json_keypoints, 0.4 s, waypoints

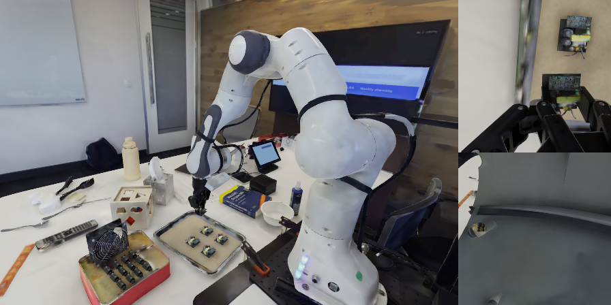R 524 -31 83, -2 2 -100, -26 97 3, 34. Camera -131 487 664, 65 -68 -35, -70 -71 6
{"arm": {"points": [527.4, -34.2, 202.7, 531.4, -57.3, 82.0, 517.5, -5.5, 83.6]}}

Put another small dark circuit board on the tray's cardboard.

{"arm": {"points": [543.3, -6.8, 172.4, 544.7, -15.9, 52.3, 541.3, 4.1, 52.5]}}
